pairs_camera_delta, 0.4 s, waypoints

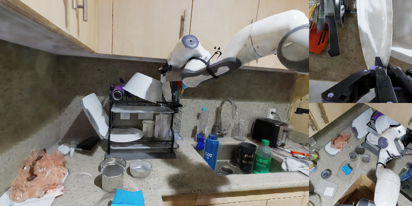R 63 -174 975, -24 22 94, -96 9 -27, 6. Camera 494, 6 -98 -17

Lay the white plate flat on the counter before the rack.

position x=+18 y=-1 z=-98 rotation rx=-0.7 ry=+0.6 rz=-0.4 grip=-6
